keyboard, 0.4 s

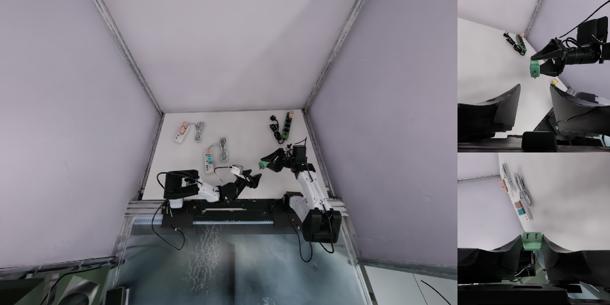R 177 804 404, -64 55 54, 42 84 -35, 41. L 107 797 339, 62 -5 78, 67 -49 -56, 61. Camera 958, -3 86 50, 100 4 0

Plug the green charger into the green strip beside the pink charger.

R> x13
